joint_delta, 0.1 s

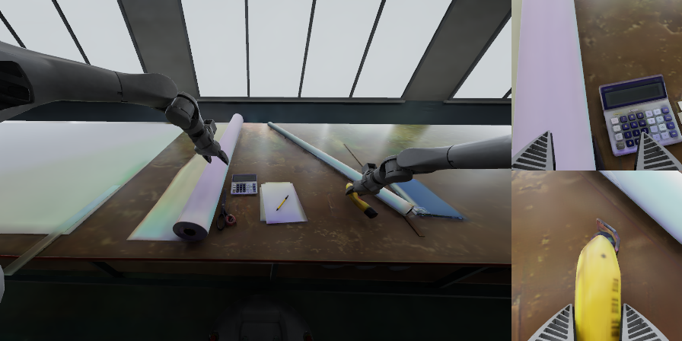R joints 59 -60 -150 -77 130 -19 -15, 640 -510 51, 49 -12 -87, -24 -97 0, 45. L joints -70 49 128 -92 -137 39 32, 677 218 238, 49 -9 -87, -17 -98 0, 83. Base. Camera 53 27 639, 81 0 -59, 0 -100 0

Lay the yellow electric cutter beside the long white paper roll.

R488505504508503507505455 L500500500500500500500499 B500500500
